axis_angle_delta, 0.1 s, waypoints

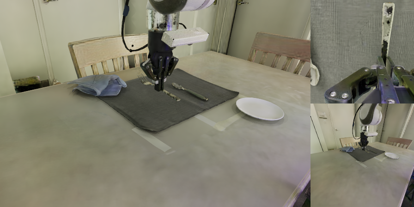R 636 106 66, -1 -1 -100, 0 100 -1, 9. Camera 199 512 330, 65 -59 -48, -65 -76 5

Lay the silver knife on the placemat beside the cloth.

position: 0.8 2.3 -2.4; rotation: 0.11 -0.29 -0.95 2.8; gripper: 0.1
